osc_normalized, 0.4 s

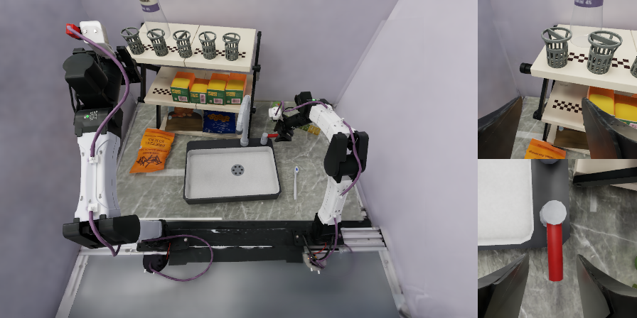R 432 -170 123, 10 73 -67, 99 -1 13, 54. L 422 355 498, 99 10 9, 10 -99 0, 69. Camera -131 33 864, 51 -3 -86, -3 -100 2

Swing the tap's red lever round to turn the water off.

[-0.015, -0.097, 0.304, 0.027, 0.170, -0.274, -0.61, 0.000, 0.000, 0.000, 0.000, 0.000, 0.000, -0.61]
